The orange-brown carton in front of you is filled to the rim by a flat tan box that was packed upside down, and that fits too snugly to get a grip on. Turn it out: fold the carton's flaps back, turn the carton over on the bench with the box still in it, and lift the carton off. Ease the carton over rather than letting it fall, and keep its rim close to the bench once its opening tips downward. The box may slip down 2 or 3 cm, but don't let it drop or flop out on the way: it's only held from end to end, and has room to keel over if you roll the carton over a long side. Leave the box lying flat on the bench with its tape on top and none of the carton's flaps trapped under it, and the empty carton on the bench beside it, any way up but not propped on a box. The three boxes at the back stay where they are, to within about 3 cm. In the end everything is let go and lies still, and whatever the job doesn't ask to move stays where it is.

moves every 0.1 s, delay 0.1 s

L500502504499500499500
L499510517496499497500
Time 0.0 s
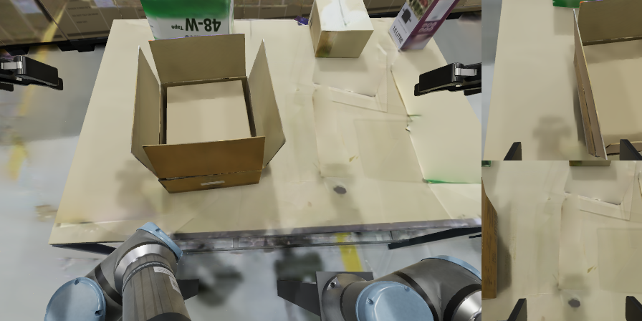C564 R593582329501587549600499500087 L410584332500588548600499501087

L500522536491498495500
L505538560486496494500
L516557582481495495500
L532576600479494497500
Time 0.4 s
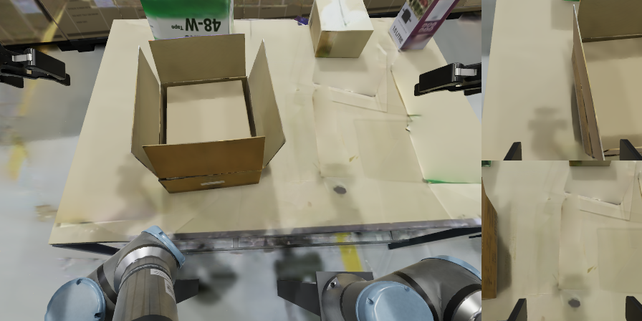C564 R593582329501587549600499500087 L410590341503591541600495503087

L531565582483496499500
L546575585483495501500
L557581580485496503500
L548565561489496503500
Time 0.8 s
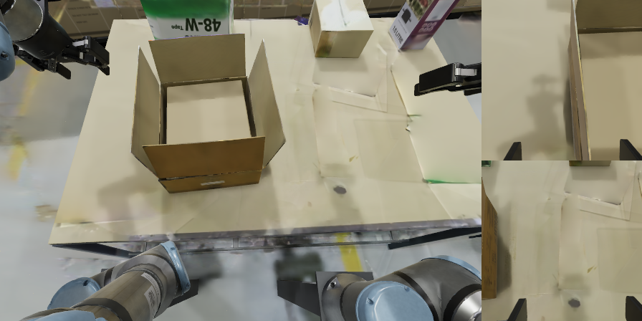C564 R593582329501587549600499500087 L419607362503596526600495508087

L551564555490497504500
L543552541493497504500
L531537528495498503500
L520523518497499502500
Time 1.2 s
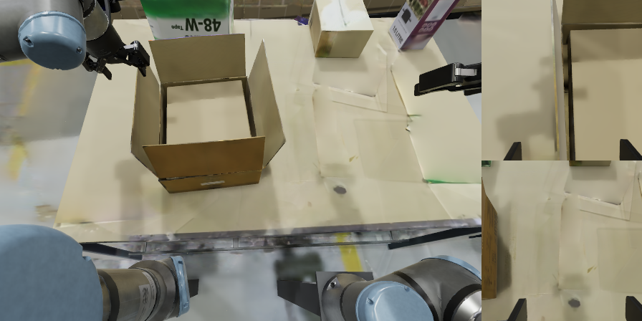C564 R593582329501587549600499500087 L430622375499598519599499511087

L511513510
L505506505
L502503503
hold
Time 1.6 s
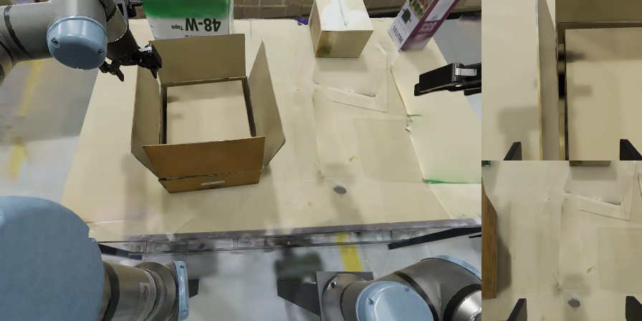C564 R593582329501587549600499500087 L433625377498599517599500511087

hold
hold
R497500503
R487502512497499501500
R472505526494497502500
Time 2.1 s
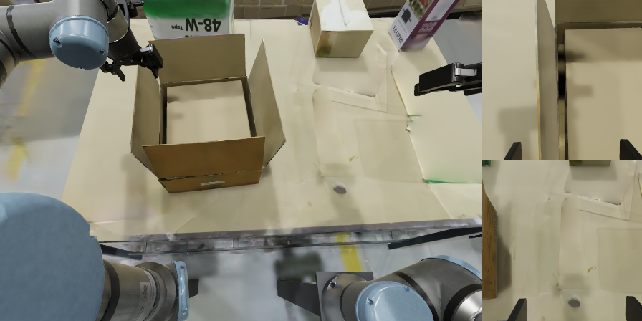C564 R593582329501588548600499500087 L433625377498598517599500511087

R454510543490496504500
R435517558487494505500
R416526570483493506500
R400537579481492507500
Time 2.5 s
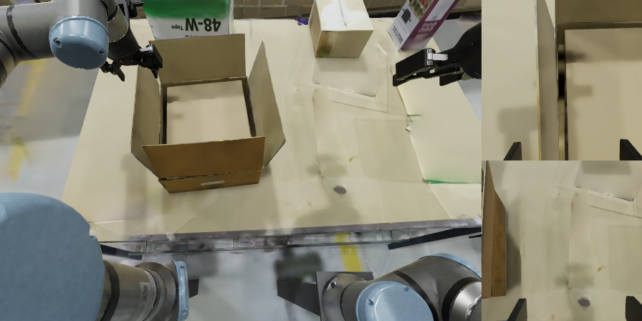C564 R581585340496591541600503503087 L433625377498598517599500511087

R419532563484494506500
R410542565483494506500
R402553564482494505500
R421544550486496504500
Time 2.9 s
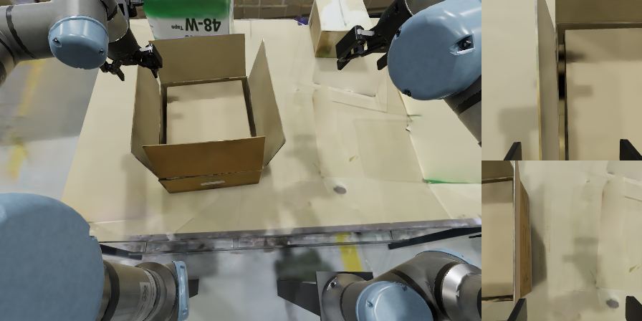C564 R560594357489596526599509508087 L433625377498598517599500511087

R412555551484495504500
R408563549483496504500
R403571547482496503500
R423558536486497502500
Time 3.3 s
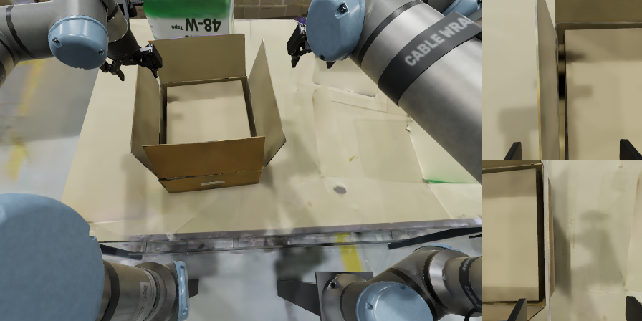C564 R542606368486598514599513510087 L433625377498598517599500511087

R428558530487497502500
R439551523489497502500
R451542517491498501500
R466530511494499501500
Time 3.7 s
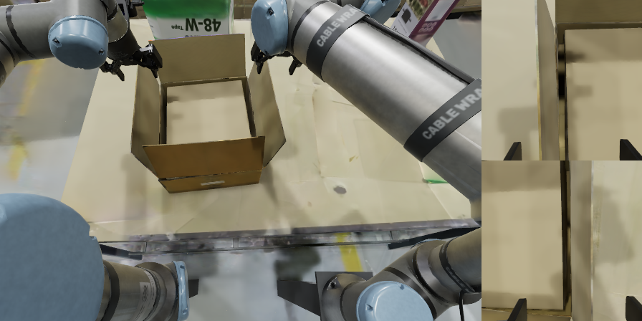C564 R524620376484599502598516511087 L433625377498598517599500511087

R479518507496499500500
R489510504
R494505502
R497502501
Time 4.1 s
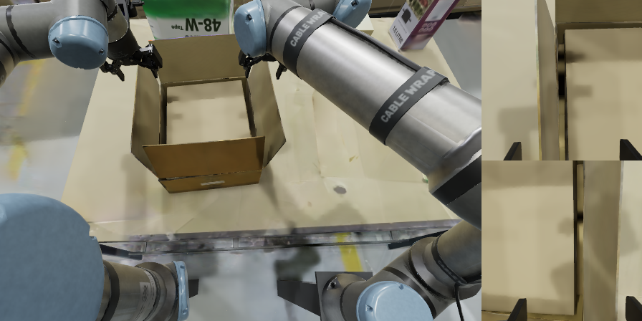C564 R518625378483599498598517511087 L433625377498598517599500511087

R498501500
hold
hold
hold
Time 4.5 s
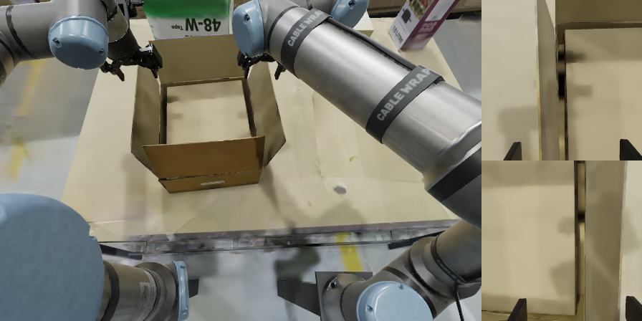C564 R517626378483599498598517511087 L433625377498598517599500511087

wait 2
R501504500500500500460 L500504500500500500460
R501508501500500500460 L499508500500500500460
R502514501500500500460 L499513500500500500460
R503519501 L499518500
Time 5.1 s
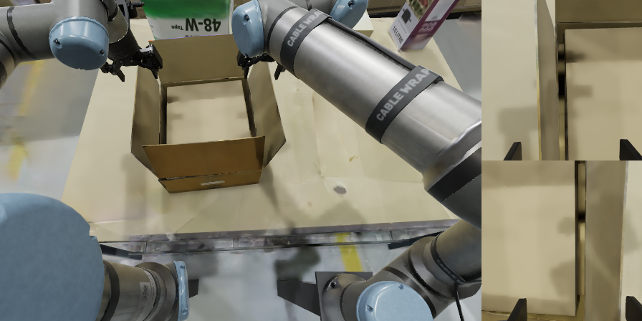C564 R517626378483599498598517511081 L433626377498598517599500511080

R504523500500500500460 L498521500500500500460
R504520500500500500460 L498519500500500500460
R505522500500500500460 L498520500500500500460
R505522500500500500460 L498521500500500500460
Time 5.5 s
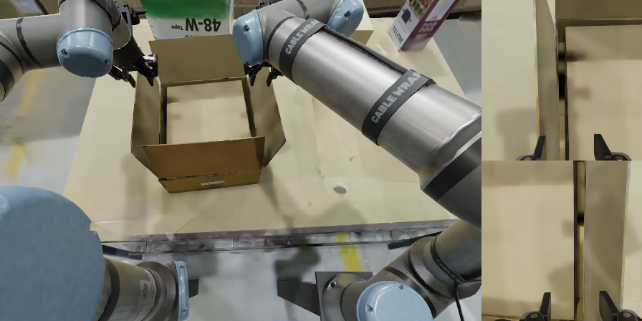C564 R517631378483599498598517512042 L433630377498599517599500511041

R505524501500501500463 L498522500500500500466
R504523501500501500477 L498521500500500500482
R505523501500501500490 L498521500500500500492
R506523501500500500493 L497522500500500500493
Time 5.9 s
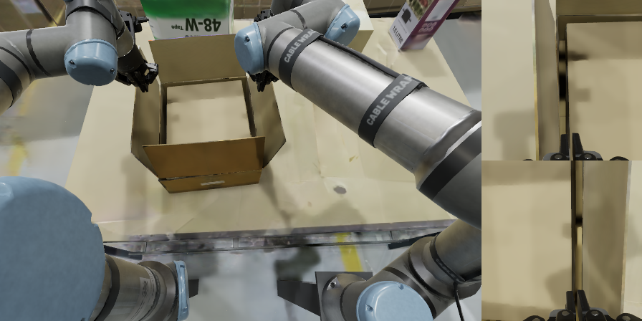C564 R518636379483599498598517511004 L432635377498599517599500511004

R507524501 L496523500
R506521500 L496520500
R510518501 L491517499
R514515501 L487514498
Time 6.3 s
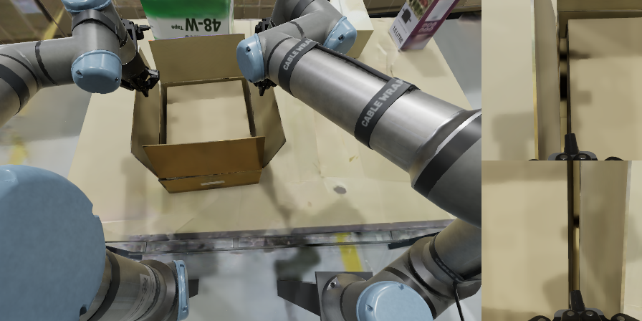C564 R519642379483599498598517512000 L432641377498599517599500511000

R519513502 L483511498
R519511502 L483509498
R519509502500500499500 L481507498
R519508502500501498500 L479506497
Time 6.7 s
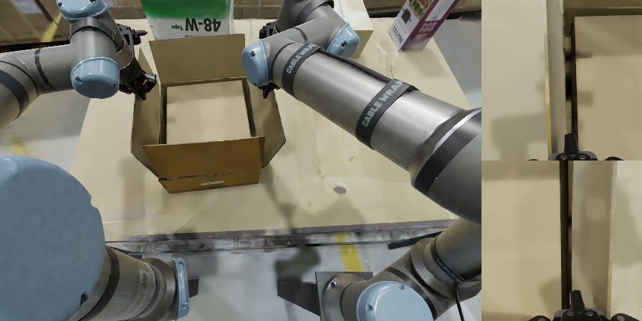C564 R523644379483599498598517512000 L428643376498599517599500511000

R519507502500501497500 L477505497
R520506502500501496500 L476504497
R520506502500500496500 L476503497
R520506502500500496500 L476503497
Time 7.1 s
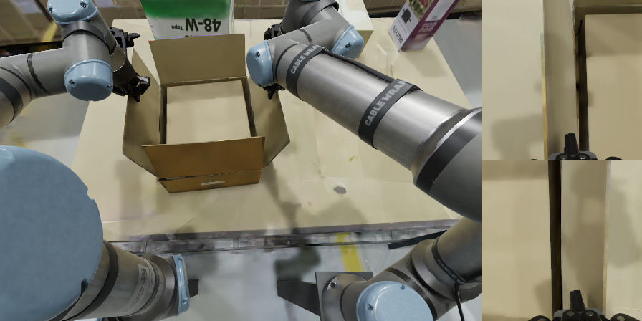C564 R527646380485599498598515511000 L422645376498599517599500511000

R519507502500500496500 L476504497
R519508502501500495500 L476505497
R518509502501500495500 L476506497
R518509502501500495500 L477507497
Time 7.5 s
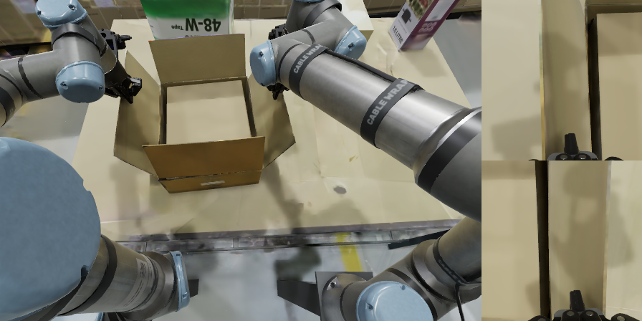C564 R531647380488599499599512511000 L417646375498599517599500511000

R518509502500500495500 L477508497
R517509502500500495500 L478510497
R517510502500500495500 L478511497
R517510501500500495500 L478511497
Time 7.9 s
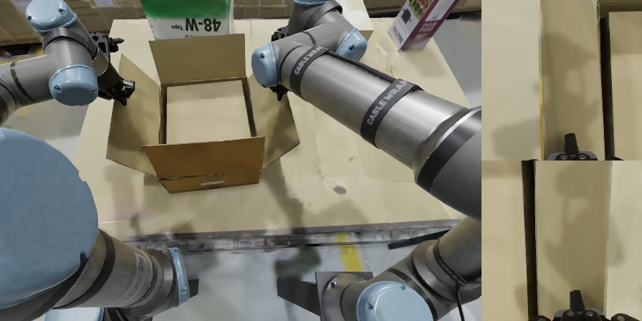C564 R535649381493600499599507512000 L411648374498599517599500511000

R517511501501500495500 L478511498
R516513501501500495500 L480513498
R515515501501500496500 L482516498
R514517501500500496500 L484518498
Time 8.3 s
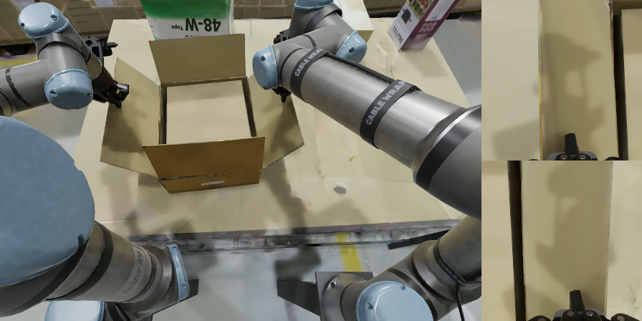C564 R539651381497600500599503512000 L406651374498599517599500511000

R513518501500501497500 L485520498
R512519501 L486520498
R510520501 L488521498
R509522501500500498500 L491522498
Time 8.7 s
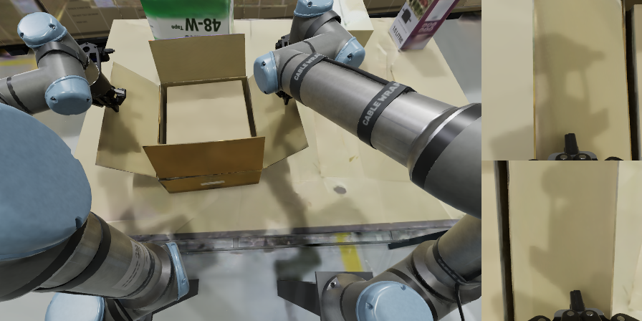C564 R541655381499600500599501511000 L403655374498599517599500511000

R507524500 L493523499
R507525500 L494524499
R506525500 L495524499
R506524500 L495523499
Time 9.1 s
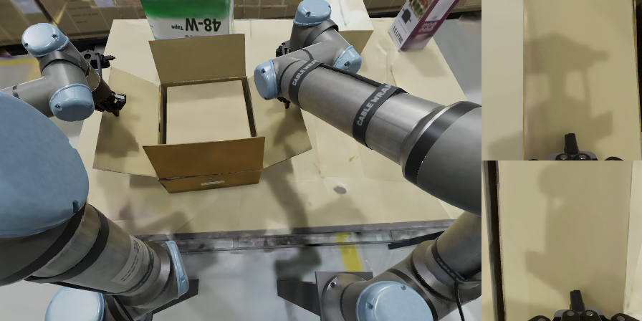C564 R543660382500600500599500512000 L401660373498599517599500511000

R505525500 L496523499
R505525500 L496524499
R505525500 L497524499
R505526500 L497525499
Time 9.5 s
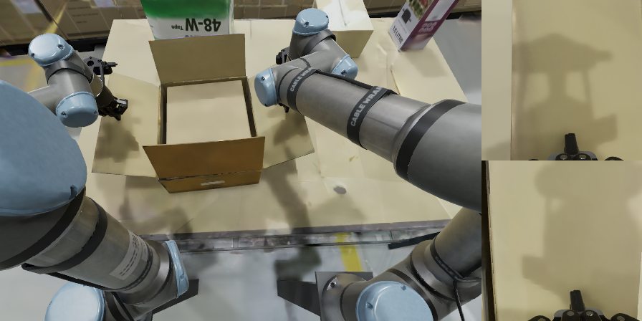C564 R544666382500600500599500512000 L400667373498599517599500511000

R505526500 L497525499
R505526500 L497525499
R504526500 L498525500
R503526500 L498525500
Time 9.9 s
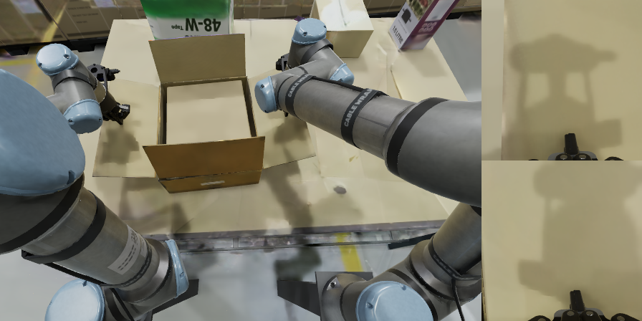C564 R544672382500600500599500512000 L400672373498599517599500511000

R503526499 L499525500
R502526499 L499525500
R502526499 L500525500
R502525499 L500524500
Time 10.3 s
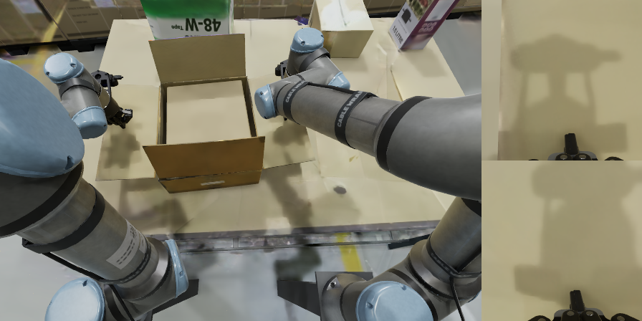C564 R544677382500600500599500512000 L399678373498599517599500511000

R502525499 L500524500
R501525499 L500524500
R501526499 L500525500
R501526500 L501525500
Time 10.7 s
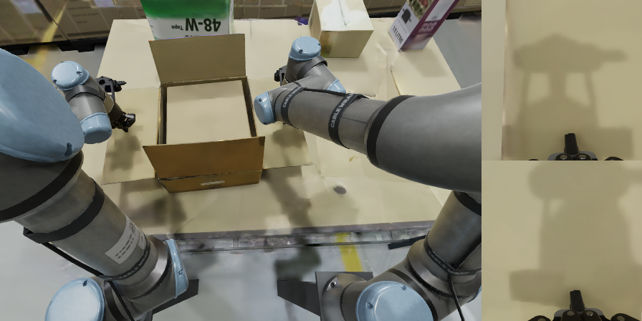C564 R544684382500600500599500512000 L399684373498599517599500511000

R501526499 L501525500
R501523499 L501522500
R500523499 L501522500
R500523499 L501522500
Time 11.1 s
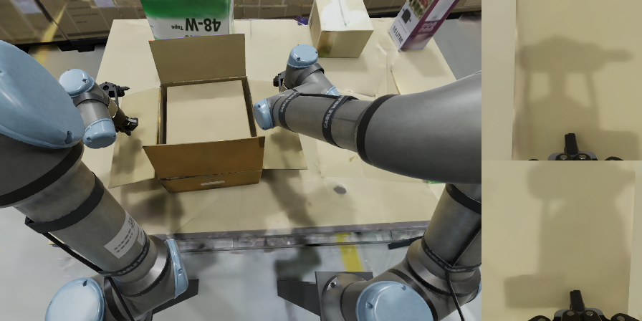C564 R544690382500600500599500512000 L400690373498599517599500511000

R500520499 L501519500
R498510497 L502508504500497499540
R496501495 L502498508501494499540
R491486489498500501500 L504482517501487498540
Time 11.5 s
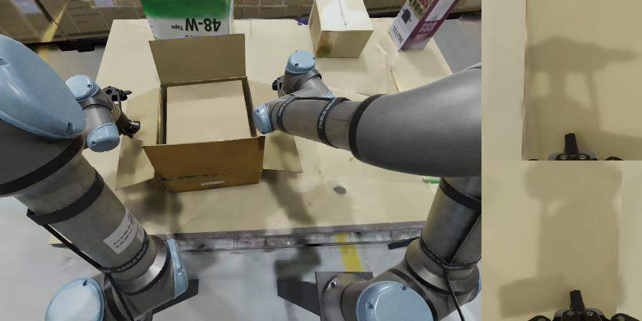C564 R544693382500600500599500512000 L400694373498599517599500513000

R486474484498500502500 L505468525501482496540
R481463480497500503500 L507456533502476495540
R478457477496500503500 L507448538502473495533
R476454475496500503500 L508444540502471494524
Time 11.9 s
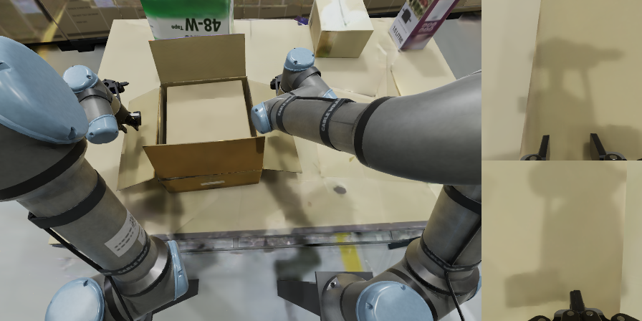C564 R540687378498600498599502512000 L401686379499598518596496528040

R475452475496500503500 L508442542502469494524
R474451475496500503500 L508441542502469494510
R474451475496500503500 L509441542502469494500
R474455475496500503500 L509445542503469494500
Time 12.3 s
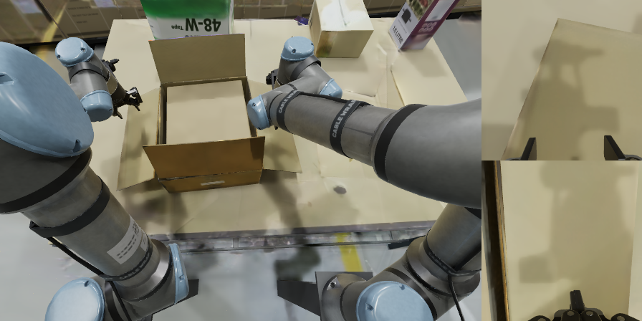C564 R535677373496600495599504512000 L403675388499598518587492549064

R474458475496500503500 L509448542503468494500
R477467478497500503500 L507458537502472494500
R481474481498500502500 L506466532502476495500
R484481484498500502500 L505475527501480496500
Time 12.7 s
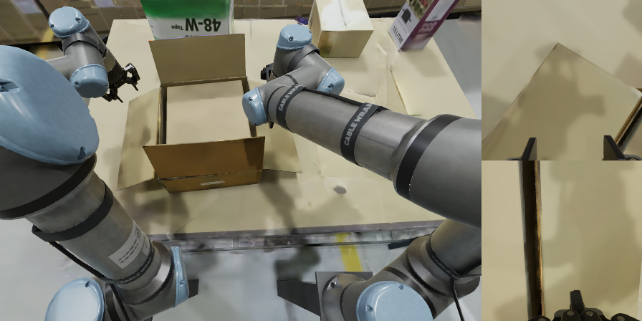C564 R528667366494599491599507512000 L405661398499598520569486571064

R486484486 L505480523501483496500
R489489490 L504485518501487497500
R489489490498500502500 L504487517501488497500
R489490490 L504487517501488497500
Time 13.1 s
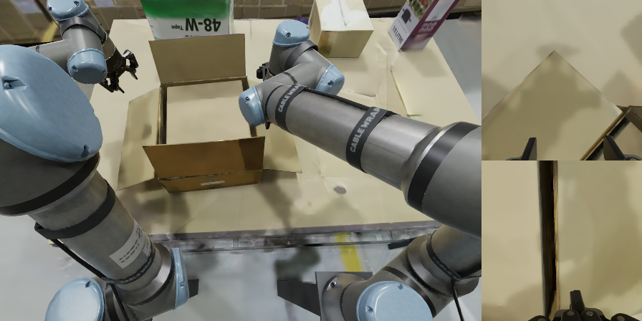C564 R525664364493599490599509512000 L406657403499598521560484579064

R489489490 L504486518501487497500
R488489489498500502500 L504485519501486497500
R490490491 L503488517501488498500
R490490491 L503488517501488498500
